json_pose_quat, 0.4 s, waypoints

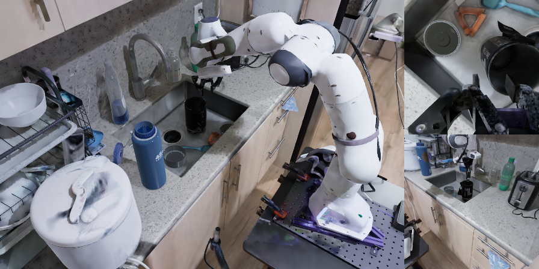R 657 -172 235, 0 1 -100, 70 72 0, 42. Camera 49 772 1095, 39 -58 -71, -83 -56 0
{"arm": {"position": [0.657, -0.172, 0.235], "rotation": [0.001, -0.377, -0.926, -0.003], "gripper": 0.042}}

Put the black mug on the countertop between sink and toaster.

{"arm": {"position": [0.660, -0.172, 0.165]}}
